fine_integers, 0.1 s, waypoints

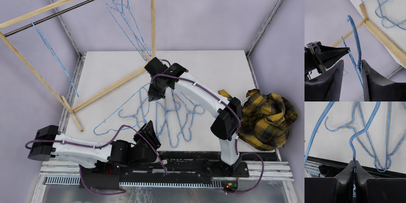R 287 62 198, 27 33 -90, -12 -92 -37, 3. L 153 66 183, 79 -41 -44, -10 64 -77, 30. Camera -160 16 962, 49 4 -87, 3 -100 -3
28669,6167,19806,-27428,2330,-3507,312,15319,6556,18269,-5835,20854,-9181,2998

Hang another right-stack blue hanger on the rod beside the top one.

28737,6108,19724,-27371,2334,-3425,0,15448,6854,17374,-5410,21068,-8697,3102
